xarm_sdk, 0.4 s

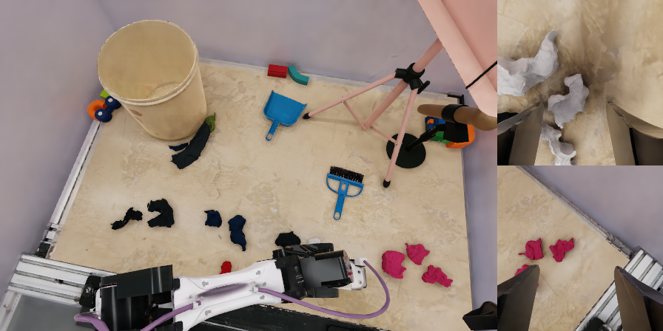R 117 -437 242, 58 -68 -46, -76 -65 0, 73. L 151 -139 21, 9 -46 -88, -98 -20 1, 61. Camera 147 10 755, 32 6 -94, 19 -98 0
right.set_servo_cartesian([117.5, -437.4, 241.6, -179.5, -62.7, -50.3])
right.set_gripper_position(687)
left.set_servo_cartesian([151.4, -138.6, 20.7, 179.6, -28.0, -78.1])
left.set_gripper_position(576)

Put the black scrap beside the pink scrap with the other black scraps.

right.set_servo_cartesian([117.5, -437.5, 241.7, -179.5, -62.7, -50.2])
right.set_gripper_position(694)
left.set_servo_cartesian([152.4, -138.7, 26.8, 179.8, -28.4, -78.2])
left.set_gripper_position(588)
